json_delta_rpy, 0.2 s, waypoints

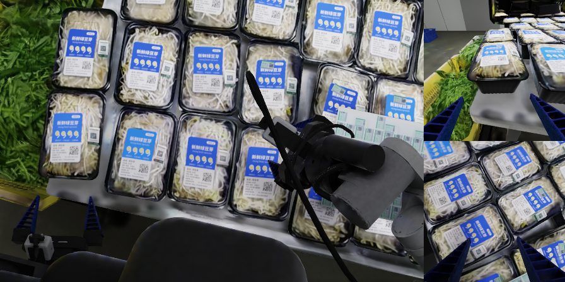R 330 -104 159, 25 46 -85, 93 -35 8, 75. L 144 290 68, 95 18 -24, 19 -98 0, 103. Camera 143 -12 1122, 17 4 -98, 21 -98 0

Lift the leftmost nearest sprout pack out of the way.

{"right": {"position": {"x": -5.5, "y": 11.6, "z": -3.7}, "rotation": {"roll": -0.9, "pitch": 1.0, "yaw": 2.5}}, "left": {"position": {"x": 2.2, "y": -0.1, "z": -14.6}, "rotation": {"roll": 0.0, "pitch": 0.4, "yaw": -0.9}}}
